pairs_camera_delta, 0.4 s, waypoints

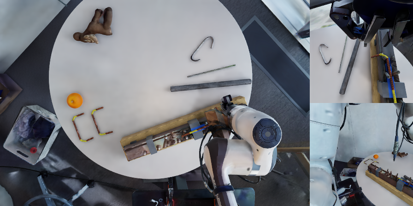R 274 27 874, 2 -13 99, 34 93 12, 45. Camera 1100, -1 13 -99

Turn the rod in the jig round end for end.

position x=-1 y=+6 z=-4 rotation rx=-0.3 ry=-0.8 rz=-0.6 grip=-1
